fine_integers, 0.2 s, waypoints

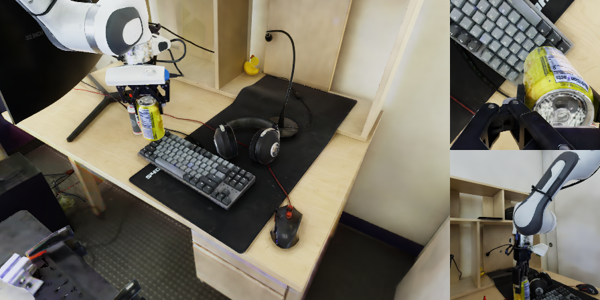R 545 145 157, 5 4 -100, -61 80 0, 66. Camera 76 -456 624, 62 44 -64, 58 -82 -1
54484,14504,15652,-9833,29170,282,6560

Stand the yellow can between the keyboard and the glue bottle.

54469,18089,15026,-10233,28987,357,6577
